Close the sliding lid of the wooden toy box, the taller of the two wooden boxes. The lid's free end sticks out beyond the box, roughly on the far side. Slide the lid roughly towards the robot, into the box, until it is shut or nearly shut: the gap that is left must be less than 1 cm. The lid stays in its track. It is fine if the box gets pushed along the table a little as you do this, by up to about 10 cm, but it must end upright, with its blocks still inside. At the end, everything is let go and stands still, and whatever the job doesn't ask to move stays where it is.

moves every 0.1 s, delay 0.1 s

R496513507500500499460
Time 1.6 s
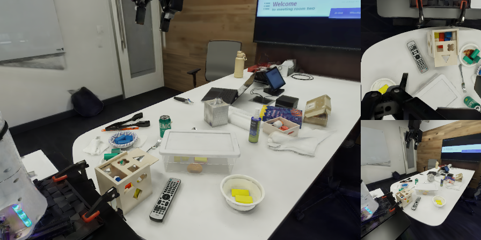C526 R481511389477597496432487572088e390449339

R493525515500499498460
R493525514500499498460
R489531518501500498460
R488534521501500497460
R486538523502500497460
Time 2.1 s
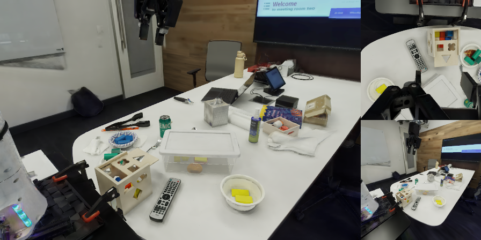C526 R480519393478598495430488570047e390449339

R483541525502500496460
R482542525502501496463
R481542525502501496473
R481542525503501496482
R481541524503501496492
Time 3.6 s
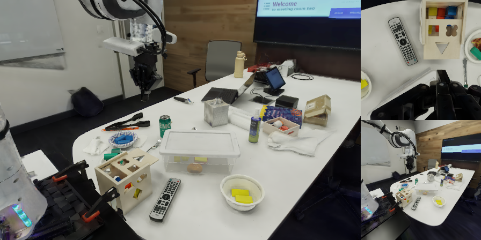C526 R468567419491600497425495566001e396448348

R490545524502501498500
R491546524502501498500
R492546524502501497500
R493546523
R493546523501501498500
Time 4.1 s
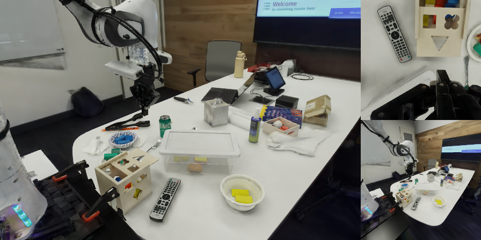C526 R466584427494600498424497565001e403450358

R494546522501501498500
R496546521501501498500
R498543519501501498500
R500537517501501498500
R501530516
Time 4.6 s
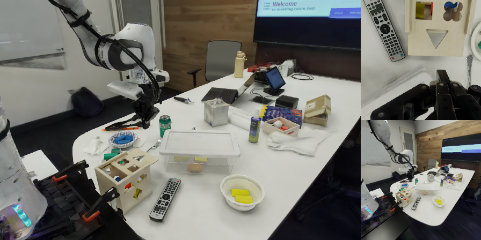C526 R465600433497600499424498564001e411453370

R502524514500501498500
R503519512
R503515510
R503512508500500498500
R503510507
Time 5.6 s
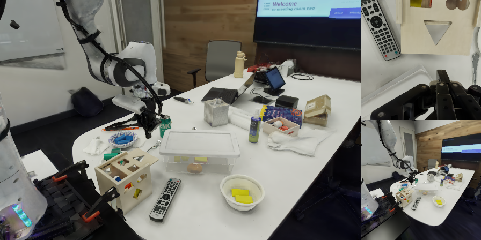C526 R466611438498600500423499564001e418458379

R501502504
R500500503
R500500503
R500500503
R500500502
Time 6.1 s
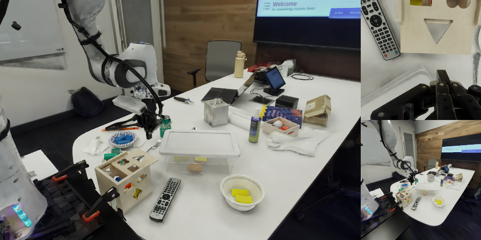C526 R466612438499600500423499564001e419459380

hold
hold
hold
hold
R503512503
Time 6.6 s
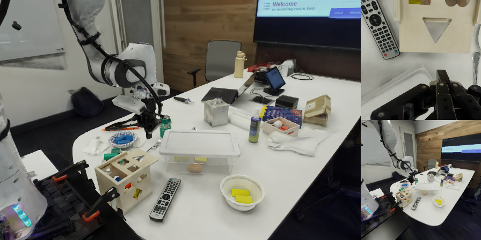C526 R466612439499600500424500565001e419460381

R506524506
R506537507500500499500
R506546506
R503546502
R501543499
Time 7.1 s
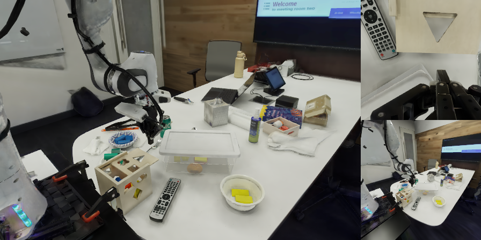C526 R467622440500600500424500565001e424465387

R497532495
R494521491
R490510487
R487503484
R484499479
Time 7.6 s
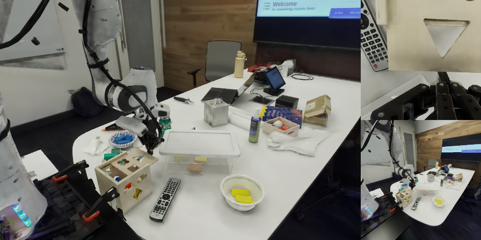C526 R465632438500600500424500564001e428471393

R483497478
R484495478
R485493479
R486491481
R488489483
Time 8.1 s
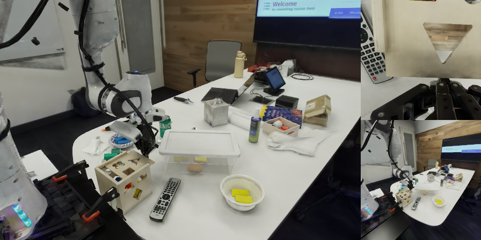C526 R461634433500600500424500564001e428470393

R489489484
R490489485
R490490485
R490490485
R492490487
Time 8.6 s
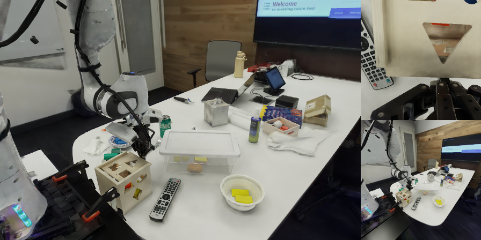C526 R458634430500600500424500564001e427469392

R494490489
R495490491
R496490492
R496491493
R497493495
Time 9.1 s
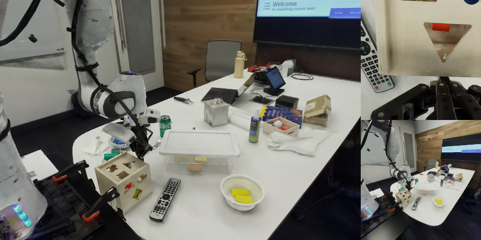C526 R457632428500600500424500565001e426468391

R498496497
R499499498
R499501499
R499503499
R500503500
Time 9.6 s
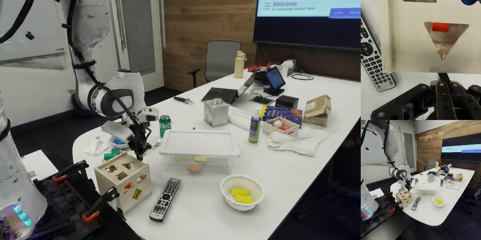C526 R457631428501600500424500565001e425466389

R500503500
R500503500
R500503500
R500503500
R500503500
R500503500
R500502500
R501502501
R501502501
R501502501
R501501502
R501500502
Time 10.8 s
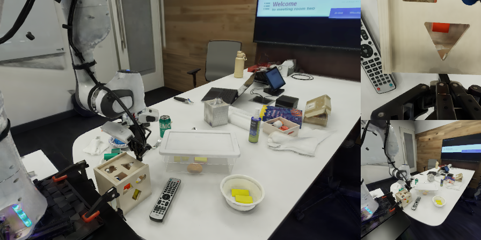C526 R457631427500600499424500565001e425467390

R501500502
R501499502
R501499502
R505494506501500500540
R508490510501500500540
R510477512501500500540
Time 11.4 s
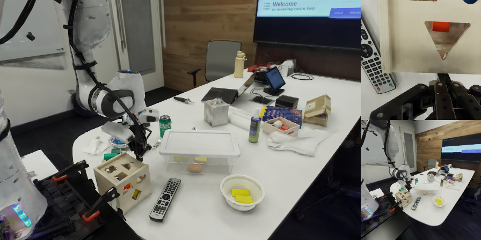C526 R457631428500600499424501565012e424466389

R510465512501500500540
R508450510501500500540
R506438506501500500540
R502432502501499499540
R500429499501499499540
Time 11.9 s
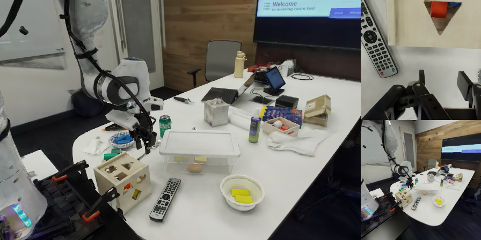C526 R461616433500600499424500564062e419460381

R498447495501499499531
R496466493501500499522
R495483491501500499513
R495493492
R496497493
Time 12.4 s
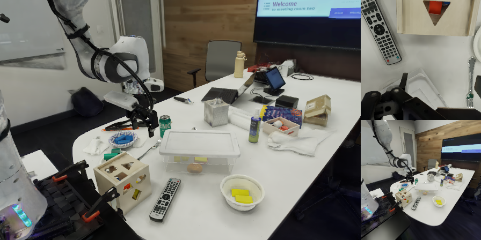C526 R461606433500600500424500564088e413454373

R497496495
R498495497
R499495498
R500496500
R500498500
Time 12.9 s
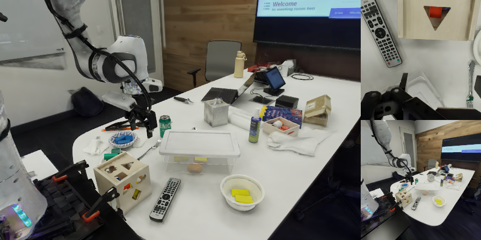C526 R460605432500600500423500564088e412454372

hold
hold
R501502501
R501501501
R501501501
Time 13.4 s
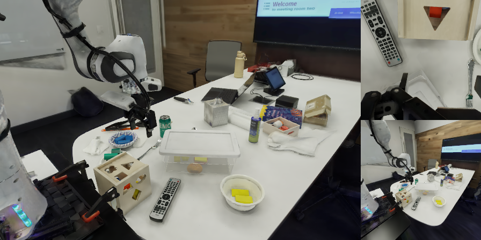C526 R460605432501600500423500564088e411453371

hold
hold
hold
hold
hold
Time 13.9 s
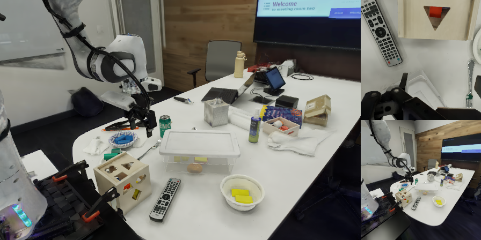C526 R460605432501600500423500564088e411453371

hold
hold
hold
hold
hold
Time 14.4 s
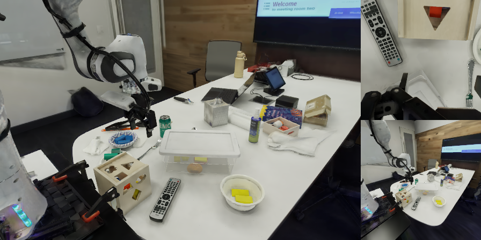C526 R460605432501600500423500564088e411453371

done
